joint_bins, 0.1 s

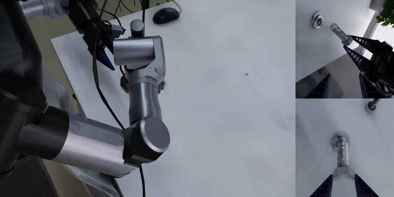R joints -57 -22 54 -92 -47 82 -83, 365 33 90, 15 27 -95, 89 -47 1, 34. L joints -11 32 7 -73 102 87 77, 330 167 128, 20 -92 -34, 44 -23 87, 44. Camera 53 -634 1038, 27 55 -79, 90 -44 0

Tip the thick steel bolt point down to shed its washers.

140 118 126 115 133 113 125 0 128 128 128 128 128 128 128 110
